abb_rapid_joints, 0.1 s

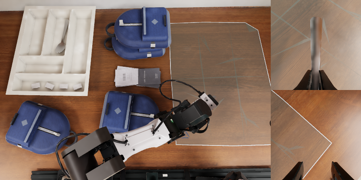R joints -46 60 58 -57 0 0, 184 -434 213, 35 -36 -87, -72 -70 0, 35. L joints -60 105 63 -4 -7 -9, 261 -152 100, 44 -53 -72, -75 -66 4, 9. Camera 59 55 896, 32 3 -95, 5 -100 -2
T_ROB_R: MoveAbsJ [-46.0,59.9,57.8,-57.4,-0.5,0.0], vmax, fine, tool0;
T_ROB_R: g_MoveTo 34.6;
T_ROB_L: MoveAbsJ [-60.0,104.6,62.8,-3.9,-6.6,-8.6], vmax, fine, tool0;
T_ROB_L: g_MoveTo 9.1;

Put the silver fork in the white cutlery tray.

T_ROB_R: g_MoveTo 34.4;
T_ROB_L: MoveAbsJ [-57.8,96.3,56.7,-3.6,-8.2,-11.0], vmax, fine, tool0;
T_ROB_L: g_MoveTo 0.0;
